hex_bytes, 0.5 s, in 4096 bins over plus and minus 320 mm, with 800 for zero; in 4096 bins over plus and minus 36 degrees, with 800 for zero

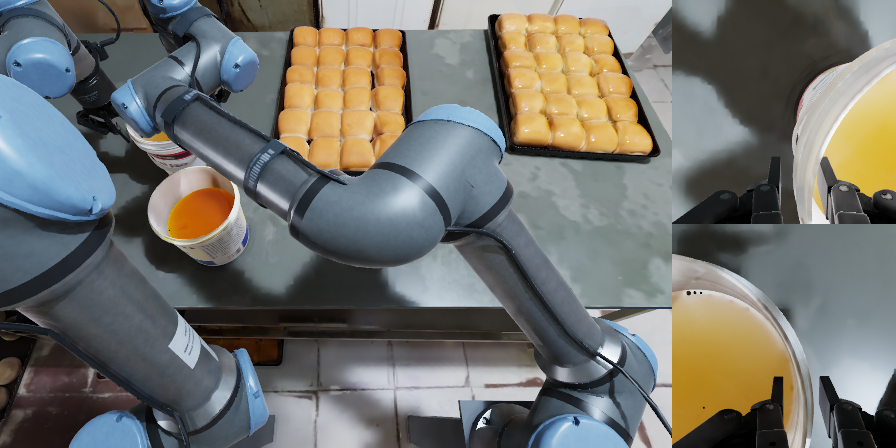R -310 599 623, -17 96 21, 91 7 40, 26. L -470 598 552, 6 100 3, 91 -7 40, 26. Camera 753, -1 88 47, 100 2 0

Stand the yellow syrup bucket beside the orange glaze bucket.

8007FE801800800800FFD8008017F87FE7F3802FFD
